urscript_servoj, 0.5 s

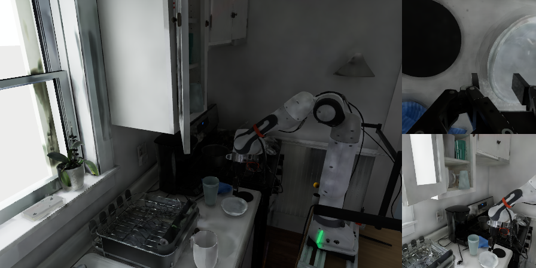R joints 2 -2 -2 -142 29 132 -36, 442 73 68, -9 37 -93, -24 89 38, 46. Camera -2 1187 879, 47 -80 -37, -86 -51 0
servoj([0.0393, -0.0356, -0.0369, -2.4746, 0.5112, 2.3102, -0.6233])
rq_move(120)

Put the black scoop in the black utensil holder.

servoj([0.0360, -0.0508, -0.0388, -2.4784, 0.4959, 2.2954, -0.6041])
